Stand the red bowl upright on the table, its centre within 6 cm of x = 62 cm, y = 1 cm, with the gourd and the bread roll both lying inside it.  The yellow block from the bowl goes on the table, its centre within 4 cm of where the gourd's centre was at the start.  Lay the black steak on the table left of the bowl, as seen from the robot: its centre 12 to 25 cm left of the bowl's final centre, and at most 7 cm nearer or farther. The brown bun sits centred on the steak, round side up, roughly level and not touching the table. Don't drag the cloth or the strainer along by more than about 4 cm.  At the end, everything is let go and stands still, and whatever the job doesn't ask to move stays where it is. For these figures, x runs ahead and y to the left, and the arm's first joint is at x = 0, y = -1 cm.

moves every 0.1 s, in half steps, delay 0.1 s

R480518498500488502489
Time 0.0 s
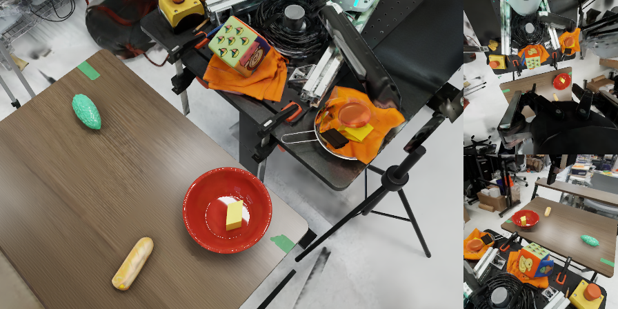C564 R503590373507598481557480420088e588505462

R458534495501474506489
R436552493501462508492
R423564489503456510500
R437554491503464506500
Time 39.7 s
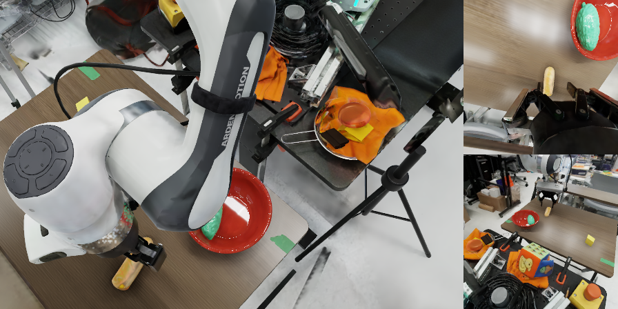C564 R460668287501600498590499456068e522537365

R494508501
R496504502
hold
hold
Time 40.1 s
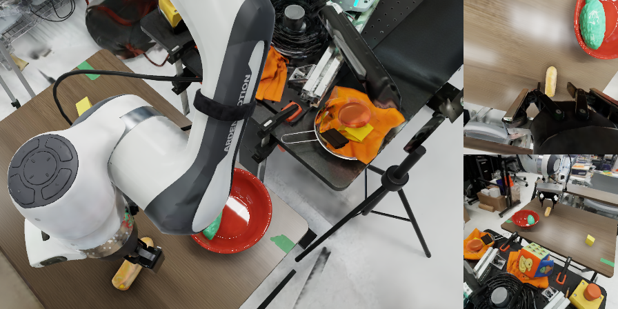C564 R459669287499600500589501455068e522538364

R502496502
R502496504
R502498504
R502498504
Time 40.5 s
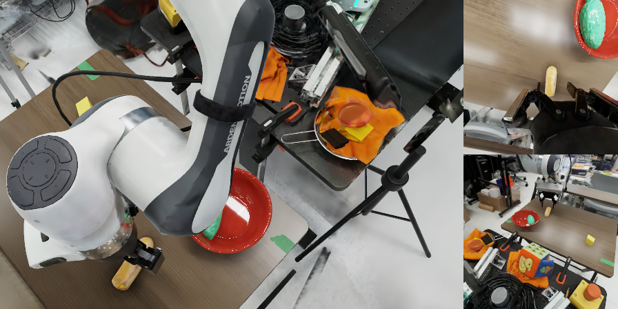C564 R459669287499600500589501455068e522538364

R502498504
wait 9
R498520496500504498500
R495540489500508498500
R495560489498508498500
R493574489498506500500
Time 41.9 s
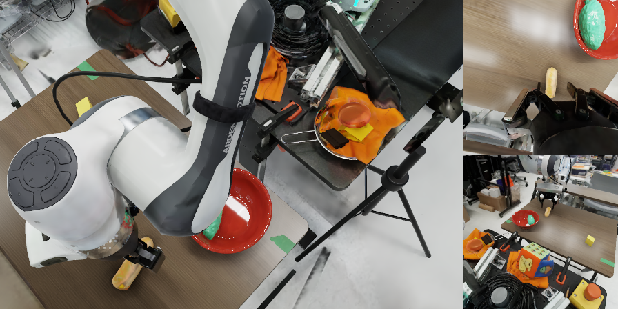C564 R460671288500600501588501453068e521540364

R493562487
R490544481494504499500
R490526479494504501500
R490514477492502501500
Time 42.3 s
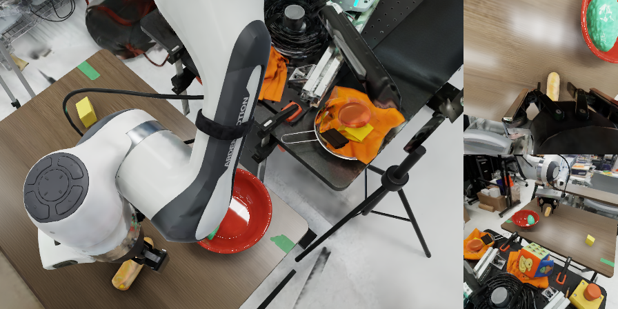C564 R460678289500600503588501453068e521543362

R490512477492502501460
R492512479494502499460
R494514483494502499460
R497512488496502498460
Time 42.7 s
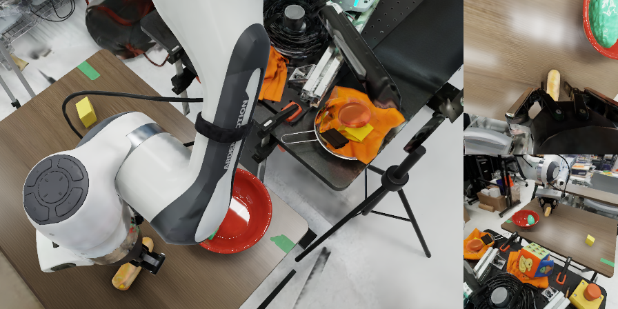C564 R459678287499600502588501453043e520544362

R499510492496502498460
R500504496498502498467
R502502498498500500474
R502502500500500500474
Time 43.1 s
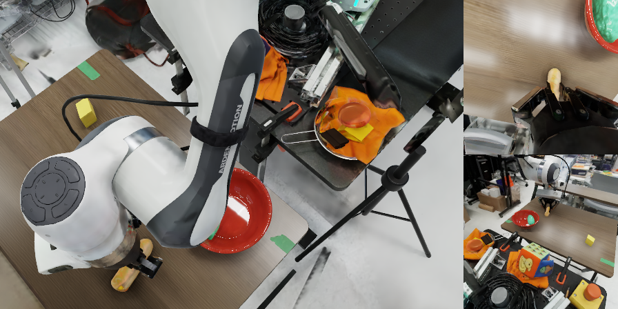C564 R458679286500600500587500452026e519545362

R504502502500500500474
R504502502
R504502502
R504502502
R504502502
R502472502500496500490
R502442502
R511398507502486504490
R519358512501476506490
R545358533505472507490
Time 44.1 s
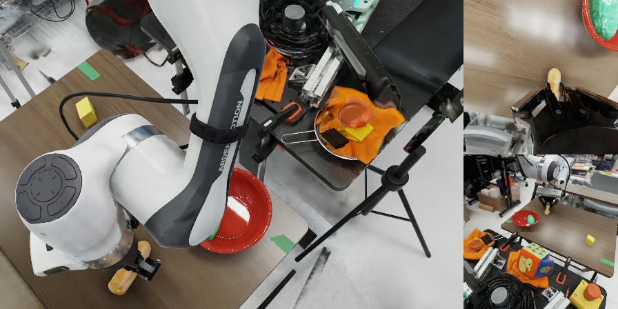C564 R458673283499600497589500455026e521541363

R568376556507472507490
R582402573509474507490
R592434583509474509490
R593454585509474511490
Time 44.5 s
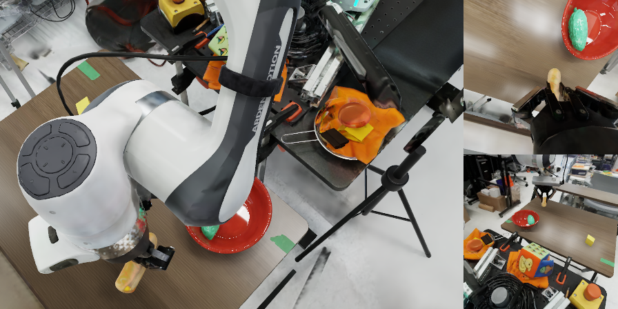C564 R468659285497600498594502465026e527529367

R593468585507474511490
R567472572507480509490
R565472569505480509490
R565470569505480509490
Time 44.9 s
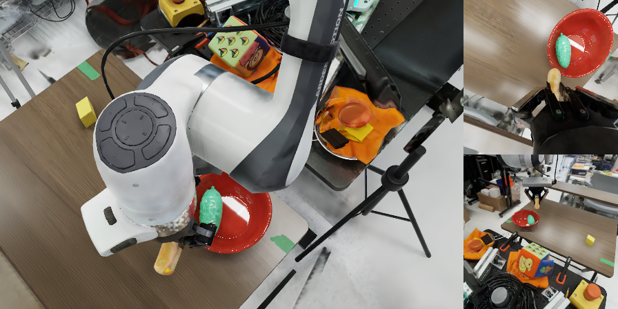C564 R480659292494600499596506474026e533521371

R575470571505478509490
R560468561503482508490
R562470559503482508490
R560472559503482508490
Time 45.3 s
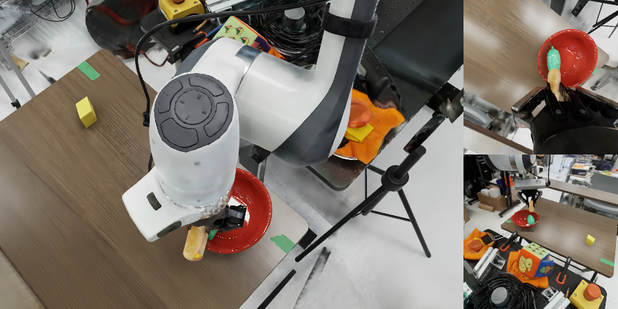C564 R491659297492600499598508483026e538516374

R558474557503484508490
R554476554503486508490
R541474547503490506490
R532476542503492506490
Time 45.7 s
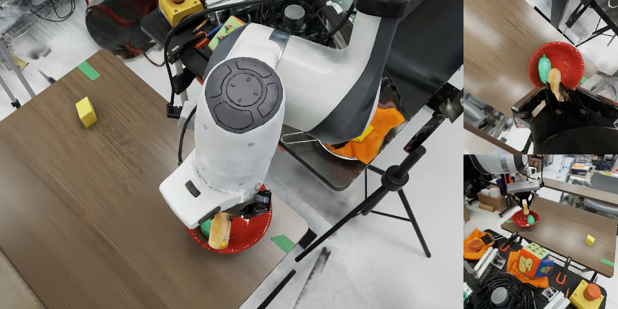C564 R499659302490599500599510491026e542513376

R524476537501494506490
R521478532501494506490
R519478530501494506490
R517480530501494506490
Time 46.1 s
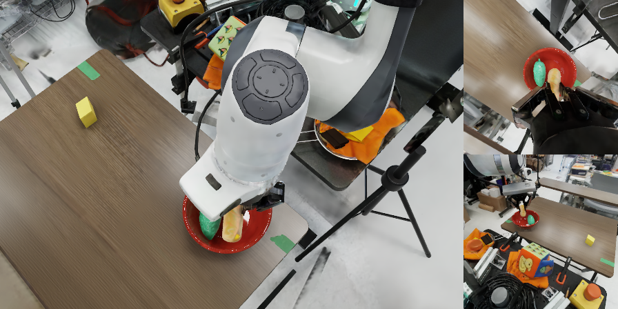C564 R503660304489599500599511494026e544512377

R515478528501494506490
R515478528501496506490
R511478525501496506490
R508476523
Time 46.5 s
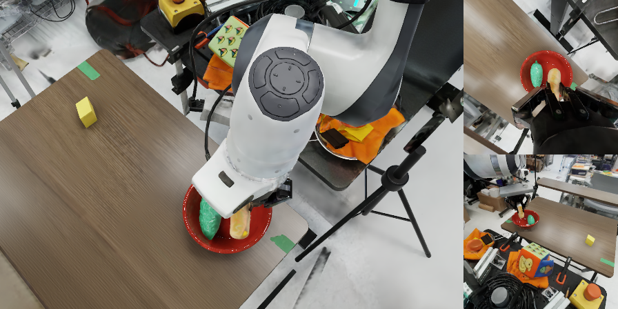C564 R506660305488599501599512496026e545511377

R502476520
R498476520
R498476518
R498476518
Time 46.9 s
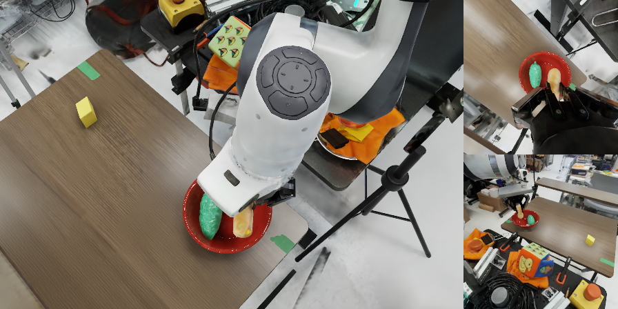C564 R506660306487599501599513497026e545510378

R500476516
R503482512
R501490508
R502498504
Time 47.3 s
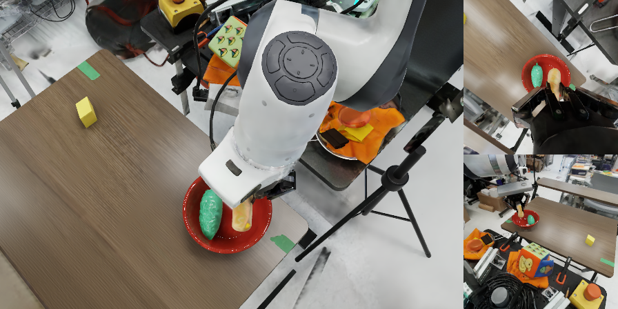C564 R506657308486599500599514497026e546509380

hold
R498506498
R498504496
R496504496
R496504496
R496504496
R496504496
R496504496
R496504496
R496504496
R498504496
